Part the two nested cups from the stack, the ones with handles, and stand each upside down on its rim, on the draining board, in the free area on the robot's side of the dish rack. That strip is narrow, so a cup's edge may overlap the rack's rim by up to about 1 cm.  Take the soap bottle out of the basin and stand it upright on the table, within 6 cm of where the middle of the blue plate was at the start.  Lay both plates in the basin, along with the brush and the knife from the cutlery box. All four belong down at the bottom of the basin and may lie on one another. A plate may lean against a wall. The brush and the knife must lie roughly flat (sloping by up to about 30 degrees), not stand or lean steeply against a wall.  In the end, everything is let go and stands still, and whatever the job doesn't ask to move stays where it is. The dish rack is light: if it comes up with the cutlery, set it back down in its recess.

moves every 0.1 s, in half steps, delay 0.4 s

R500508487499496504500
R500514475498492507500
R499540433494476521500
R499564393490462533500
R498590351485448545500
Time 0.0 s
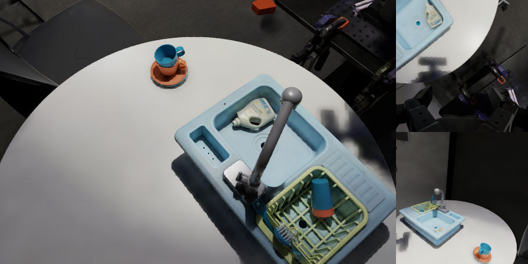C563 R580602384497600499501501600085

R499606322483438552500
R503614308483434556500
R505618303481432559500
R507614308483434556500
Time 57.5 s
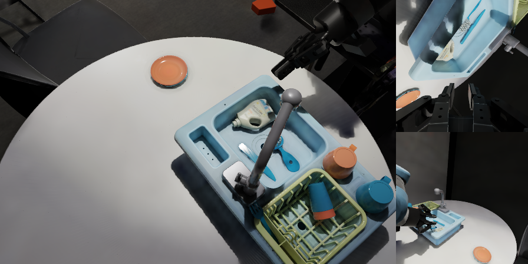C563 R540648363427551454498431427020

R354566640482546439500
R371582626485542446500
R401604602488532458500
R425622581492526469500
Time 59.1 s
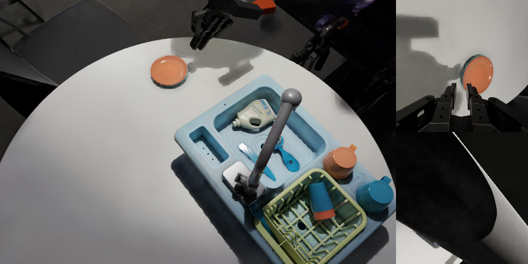C563 R500674402452583471430444456017

hold
hold
R495504497
R489512493
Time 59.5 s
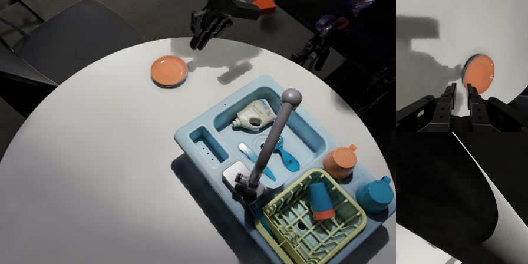C563 R500675403452583471430444456017

R474534483
R460554475
R452558469
R449558466
R458544469
R469530474
R479518482
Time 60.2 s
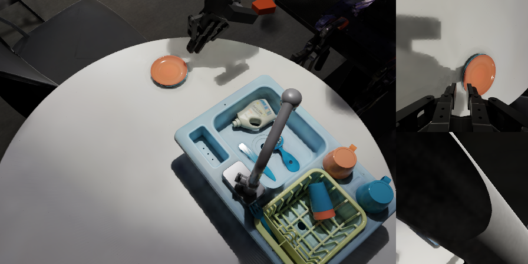C563 R497678402452583471430444456017

R489510487
R495504491
R498502494
R501500496
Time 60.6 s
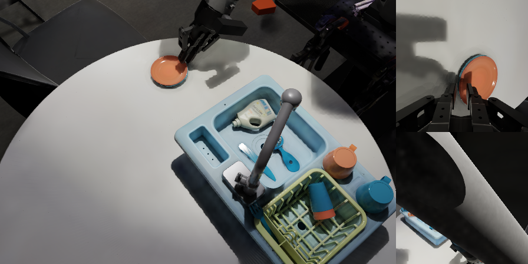C563 R491684399452583471430444456017

R501500496
R501500496
hold
hold
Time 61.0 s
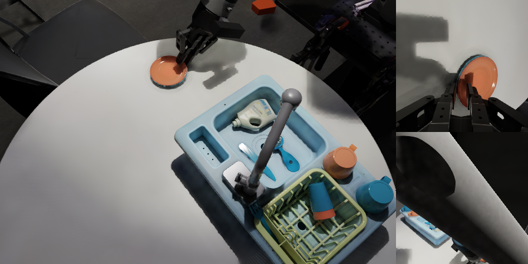C563 R491685398452583471430444456017

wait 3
R500502500
R502504499497500499500
R502504499
hold
R501502502500502500483
R499502503500502500483
R499500503500502500483
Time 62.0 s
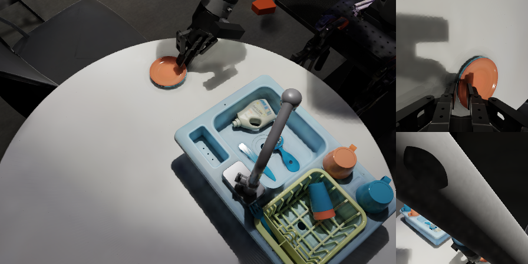C563 R491685397453583470430444456017

hold
R501500502500500500489
R501500502500500500495
R501500502500500500495
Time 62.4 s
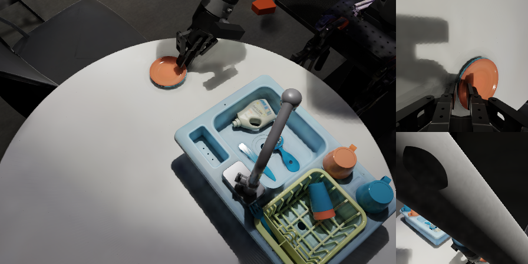C563 R491685397453583470429444457014

R500500500500500500495
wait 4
R502494499
R502490499
R500466500499500503495
R500442500497500505495
R500418500495500510495
R498400501492500513495
R498406501492500513495
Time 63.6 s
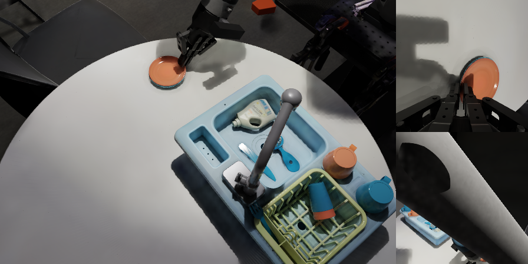C563 R491685397453583470429444457005

R498418501494500513495
R500442500494500508495
R500462500497500505495
R500476500
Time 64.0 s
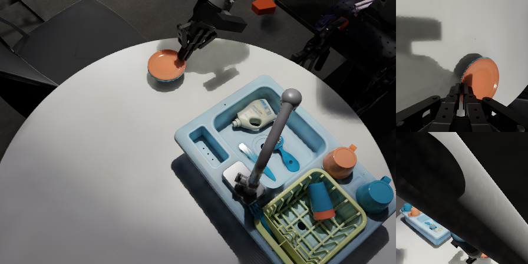C563 R491676397450580468431441458005

R500484500
R500488500
R500490500
R500492500
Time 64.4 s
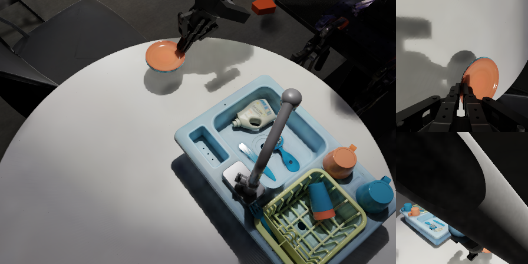C563 R491670397447578467433438459005

R498494501
hold
hold
hold
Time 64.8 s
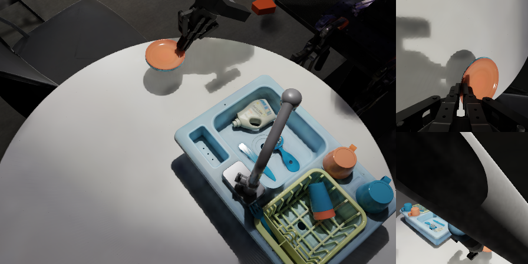C563 R491669397447578467433438459005

hold
R501488497499500503495
R502476493497500505495
R511444484495500510495
R519418475492500513495
R541406451492498515495
R562402431492498513495
